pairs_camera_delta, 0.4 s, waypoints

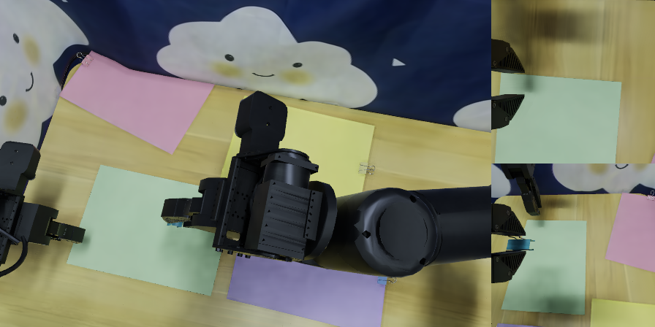R -93 77 561, -53 16 83, 83 30 48, 21. L -331 132 713, 0 30 95, 99 14 -5, 29. Camera 793, 0 -29 -96

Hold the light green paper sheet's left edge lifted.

R: rotation rx=+0.1 ry=+0.0 rz=+0.0 grip=-2 | L: position x=-11 y=+7 z=+5 rotation rx=+0.7 ry=+0.1 rz=+1.9 grip=-1
